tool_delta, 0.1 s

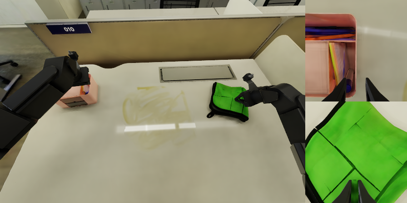R 436 510 304, -16 91 39, 93 1 37, 9. L -325 441 357, -7 94 33, 98 1 19, 25. Base. Camera 581, 0 87 50, 100 0 0

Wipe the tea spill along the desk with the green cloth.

R504500492500501500491 L500500500500500500501 B500500500
